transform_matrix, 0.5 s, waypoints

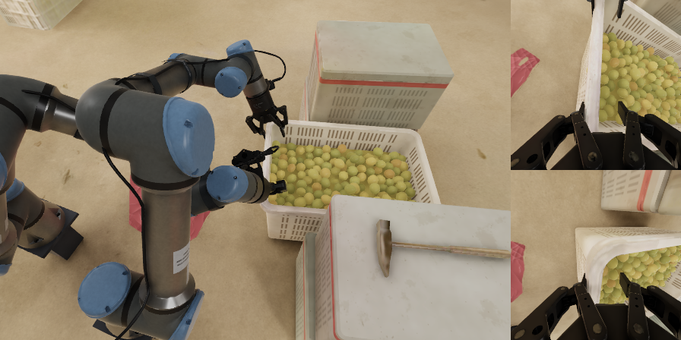R 653 -251 286, -4 -47 -88, 52 -76 39, 57. L 457 -359 290, 56 -5 -83, 52 -76 39, 57. Camera 42 -585 1073, 48 32 -82, 56 -83 0
right matrix: 0.855 0.518 -0.039 0.653 0.440 -0.762 -0.475 -0.251 -0.275 0.389 -0.879 0.286; gripper: 0.057
left matrix: 0.648 0.517 0.559 0.457 0.647 -0.762 -0.045 -0.359 0.402 0.391 -0.828 0.290; gripper: 0.057

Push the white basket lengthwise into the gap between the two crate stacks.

right matrix: 0.857 0.514 -0.038 0.660 0.437 -0.763 -0.477 -0.263 -0.275 0.392 -0.878 0.290; gripper: 0.056
left matrix: 0.644 0.512 0.568 0.462 0.652 -0.756 -0.059 -0.367 0.399 0.408 -0.821 0.296; gripper: 0.056
